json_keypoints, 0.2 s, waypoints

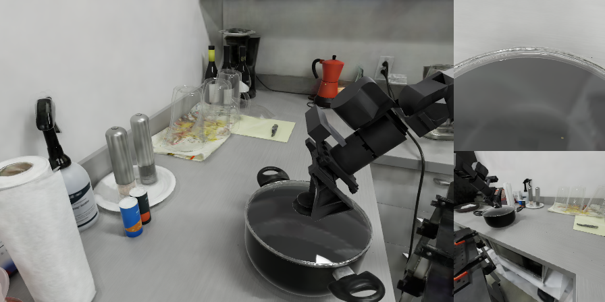R 427 58 143, 66 9 -75, 14 -99 0, 74. Camera 453 525 494, 28 -83 -48, -95 -32 0
{"arm": {"points": [347.5, 47.2, 232.3, 420.1, 104.6, 142.6, 433.0, 11.5, 142.7]}}

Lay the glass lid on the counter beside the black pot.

{"arm": {"points": [357.7, 49.1, 236.2, 433.4, 107.2, 149.6, 446.3, 14.1, 149.4]}}
